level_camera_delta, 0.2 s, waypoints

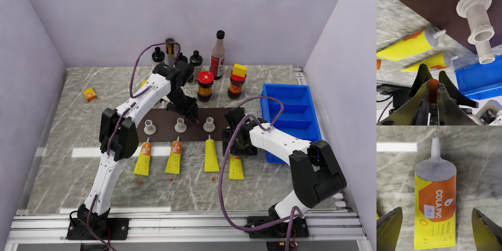R 184 918 444, 0 95 31, 100 -1 2, 68. L 23 835 546, 31 95 -7, 58 -14 80, 11. Camera 957, 0 85 53, 100 0 0

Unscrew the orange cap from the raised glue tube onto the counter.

R517458504504500502505 L510501487500500501489
